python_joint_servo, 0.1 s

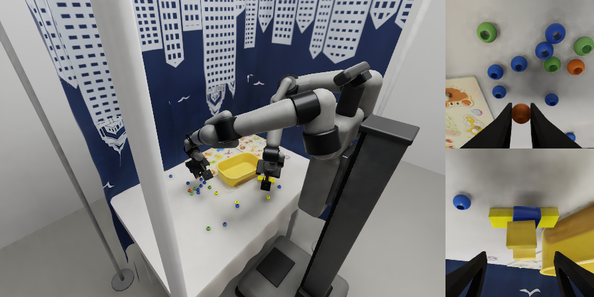R joints -86 -17 -118 -99 71 75 2, 238 -21 77, 27 -47 -84, 88 48 1, 65. L joints -66 33 -82 -60 -80 -48 -10, 489 223 60, 16 -5 -99, 19 98 -1, 17. Camera -187 735 772, 59 -60 -55, -72 -70 0
right.servo_j([-1.509, -0.302, -2.054, -1.734, 1.242, 1.315, 0.040])
right.gripper.move(0.065)
left.servo_j([-1.159, 0.574, -1.436, -1.041, -1.403, -0.842, -0.166])
left.gripper.move(0.017)

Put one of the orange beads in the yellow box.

right.servo_j([-1.599, -0.183, -2.033, -1.784, 1.398, 1.240, 0.134])
right.gripper.move(0.066)
left.servo_j([-1.221, 0.591, -1.454, -1.121, -1.279, -0.885, -0.262])
left.gripper.move(0.003)
